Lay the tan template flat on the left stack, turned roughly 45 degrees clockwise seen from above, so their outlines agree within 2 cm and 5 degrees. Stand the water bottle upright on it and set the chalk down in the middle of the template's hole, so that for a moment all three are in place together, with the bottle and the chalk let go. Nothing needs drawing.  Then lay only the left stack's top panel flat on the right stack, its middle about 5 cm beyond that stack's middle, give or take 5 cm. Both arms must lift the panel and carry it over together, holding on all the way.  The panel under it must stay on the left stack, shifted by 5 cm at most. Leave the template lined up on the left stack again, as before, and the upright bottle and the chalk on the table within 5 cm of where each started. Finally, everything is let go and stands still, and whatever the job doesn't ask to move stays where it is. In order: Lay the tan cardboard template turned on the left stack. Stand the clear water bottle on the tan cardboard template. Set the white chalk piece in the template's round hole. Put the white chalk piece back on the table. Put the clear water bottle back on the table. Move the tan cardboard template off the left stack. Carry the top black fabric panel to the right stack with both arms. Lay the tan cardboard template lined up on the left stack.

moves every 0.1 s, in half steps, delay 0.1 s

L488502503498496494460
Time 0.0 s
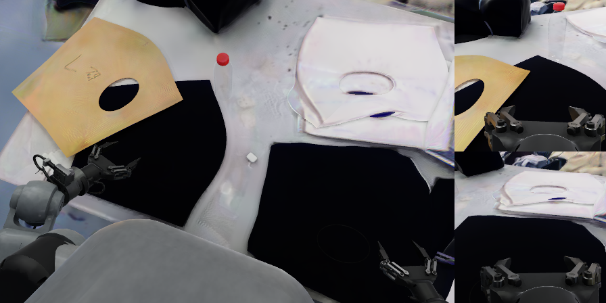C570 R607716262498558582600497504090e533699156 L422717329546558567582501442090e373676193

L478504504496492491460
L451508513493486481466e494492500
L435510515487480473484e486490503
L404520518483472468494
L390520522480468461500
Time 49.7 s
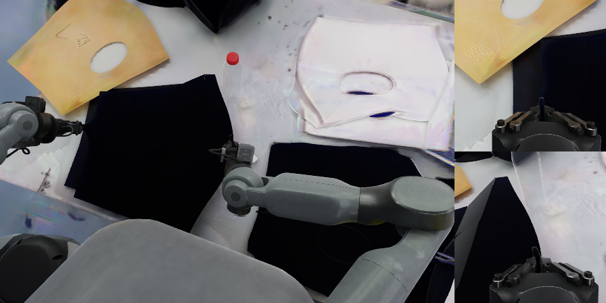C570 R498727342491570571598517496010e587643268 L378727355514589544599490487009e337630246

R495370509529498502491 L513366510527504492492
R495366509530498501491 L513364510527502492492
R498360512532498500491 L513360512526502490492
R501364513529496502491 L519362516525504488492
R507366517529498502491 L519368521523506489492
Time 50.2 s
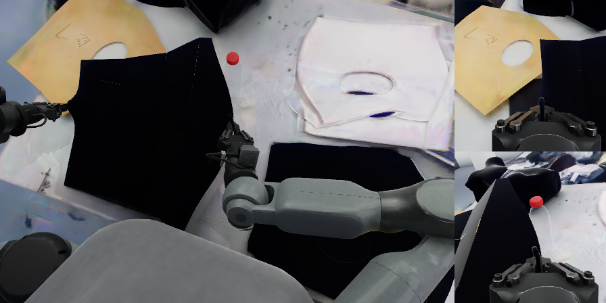C570 R498694345490550586598518502010e593633262 L381693358523575562597485482009e338624231

R551388514522500502491 L559394524516508487492
R587414509516500502491 L596418525509510486492
R628442497509508496491 L627446510504514488492
R638460485503512490491 L629462499503512490492
R632478465500514489491 L632482480500512489492
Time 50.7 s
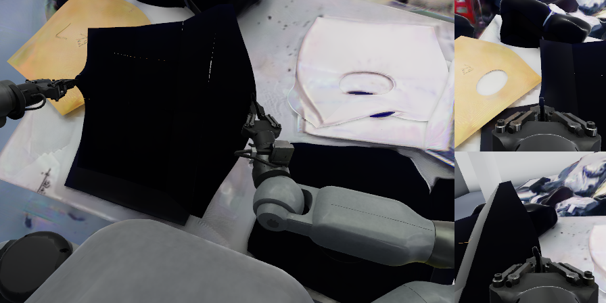C570 R519675346492540591599515502010e604626240 L403674361535567566594476474009e338623234

R627486452499514492491 L630490470498512490492
R626498442497512493491 L632496463496512491492e494530552
R634496443497512493491 L637496461497512493492e495534564
R636498442498512494492 L637496459499512492492
R634496443498514494491 L634498458499512492492
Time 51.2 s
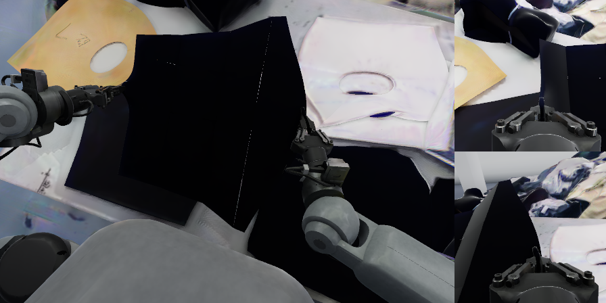C570 R546674334502542591600507494010e610626207 L432674355544566561590469468009e337628247

R634500441498514494492 L630500458497512493492
R630498443498512494492 L631502455495512493492
R636500440498514494492 L630502458495512493492
R638498441500514494492 L631502457496512491492
R636502440498514494492 L629504456496512491492
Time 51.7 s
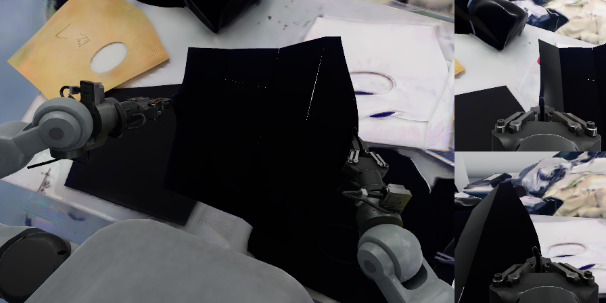C570 R580675319512545589599500486010e599635166 L467674345554563555584462461009e344631277

R636508440496514495492 L627510452493512494492
R628522437493512498492 L623524452491510499492e586492638
R624534434492510501492 L618536450490508502492e602484634
R621550431488508503492 L609552449487506505492
R618562428484508504492 L608562447483506505492
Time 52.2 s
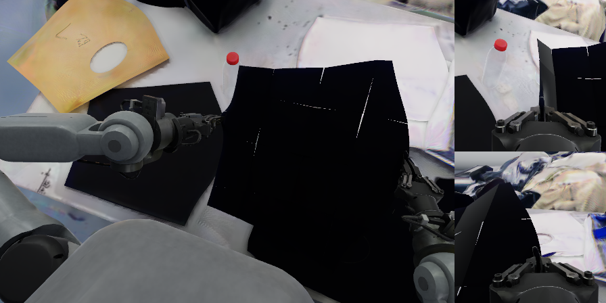C570 R610682304519550584598497480010e587639149 L498680333558566547581458459009e365632309

R606570431483508505492 L598572449481504505492
R597574434481506505492 L591576452481504505492e616504571
R587584438481506505492 L584586450479504506492e610504556
R585592439481506505492e516464513 L579590456481504505492
R567608446479502506492e527462526 L567604458479502506492
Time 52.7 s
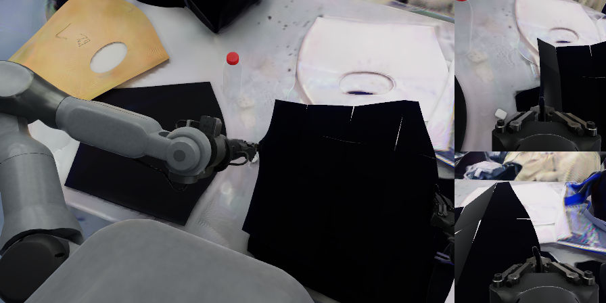C570 R633701287520564574597499475010e585635147 L522700321557576533581455463009e393636327

R560620451477502507492 L556616461480502508492e584524523
R547626460480500508492 L541622469481500507492e570516515
R542624464481500505492 L527622476483500507492
R536626466481500505492 L518624480481500507492
R534626472483500507492 L514624480483502507492e548524503
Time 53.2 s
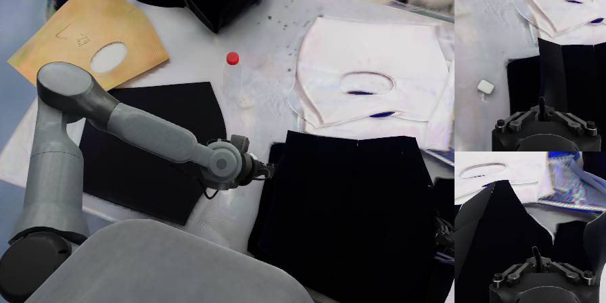C570 R647730276518576562596499473010e593630156 L532730313553583519583454469009e410644331

R524610480487500505492 L502606488487500505492e540504504
R516594485488498503492 L488588498491500506492
R509564494491498504492 L486558503493498503492
R507546495493498503492 L487542499e512492502
R503522501 L494518500e512482504
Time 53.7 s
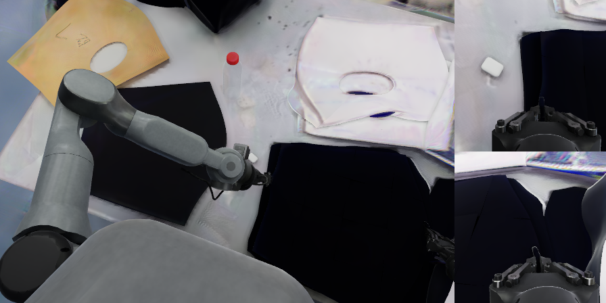C570 R652750272516582556596500473010e601630167 L530750311551585512585454474009e416648331

R498510501 L498504501
R499502503
hold
hold
R497502503
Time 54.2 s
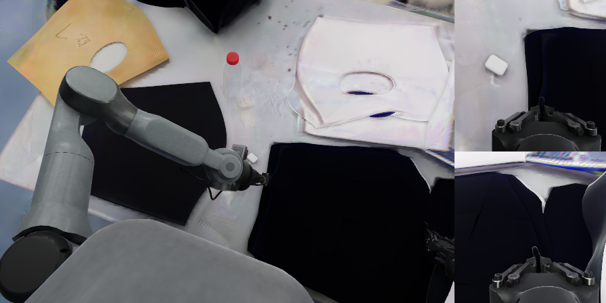C570 R652751272515582555596500474010e602630169 L530750312550586512585454473009e417646332

hold
hold
hold
hold
hold
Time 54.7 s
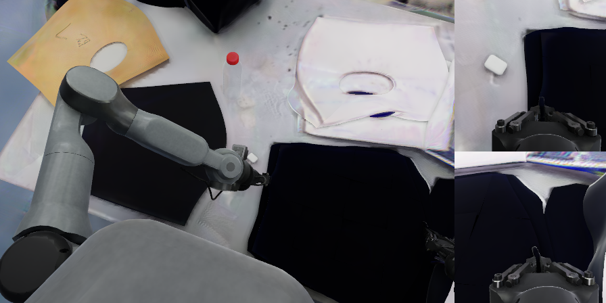C570 R652751272515582555596500474010e602630170 L530750312550586512585454473009e417646332

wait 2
R500502500500500500518 L500502500500502500519
R500504500500500500518 L500504500500502500519
R500506500500500500515 L499506503500500500515
R499506498 L501506502e514484503
R501490497 L500490500e511474506
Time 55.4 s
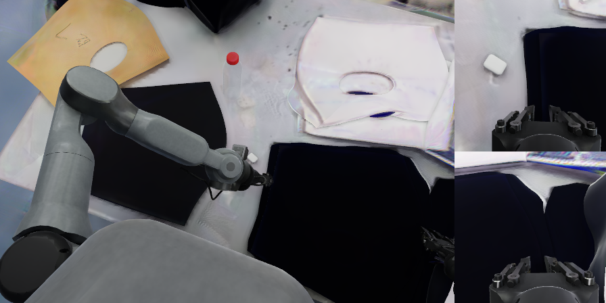C570 R652752272515582555596500474027e601630169 L530751311551586511584453474026e417644332

R501474497 L498470505
R500444500 L494436507
R496424501 L492408507499496498500
R488410498504500499540 L453416527496480489518
R480410488504500499540 L409442547492466480518
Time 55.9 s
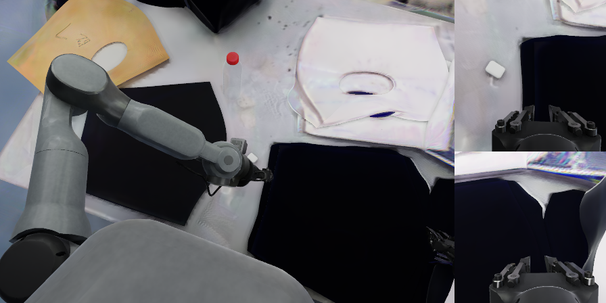C570 R651740271515583554597499474038e597630162 L526735314552584514584451479031e407637329

R474414482504500499540 L374474556488456479513e315516439
R473418481504500499523 L369486554485454478500e322518417
R478438487504500500512 L368492552484454476500
R486456491 L367492556487454477500
R493478494e493472494 L362498554490456480500
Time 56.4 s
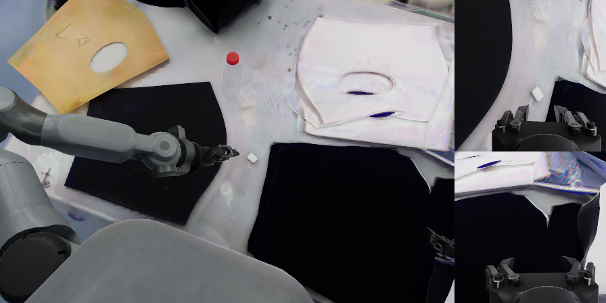C570 R645724267515582555596500474080e590629152 L493730331561574528572433519044e368637311

R497490499e501466504 L361500552491456482500
R497504493 L359504547495458487500e416474391
R495504498 L359504545500460489500e433472395
R497500503 L360504542505460491500
R497498503e506480509 L357508541507460495500
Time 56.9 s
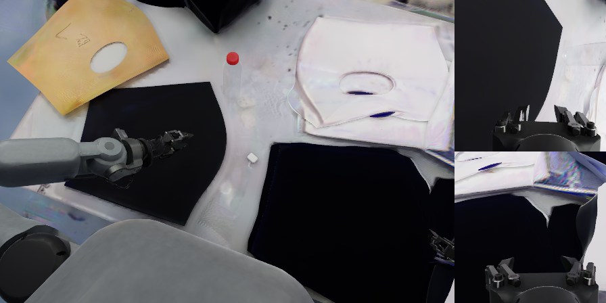C570 R645722266515582555596500474080e589625151 L458730344556566550550425544044e345632283

Re506474509 L357508541507462495500
R499504496 L355510542507462495500
L351512541507460495500
L346512541507460495500e484514405
L347514538507458497500e488528408
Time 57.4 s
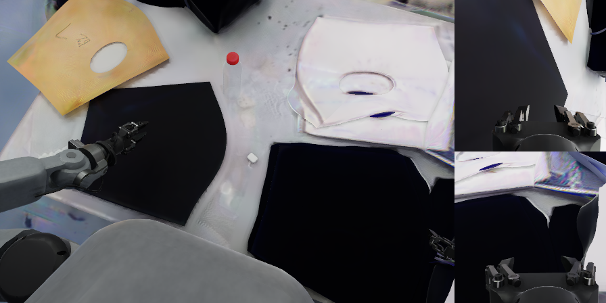C570 R645722267515582555597500474080e590622152 L421731354538560571529420552044e338632260

Re506474510 L355510542509454496500
Re506472510 L362512537512450497500
R500504494 L362518533513446499500e506566440
L373522526511446500500e515594428
L380520528513446499500
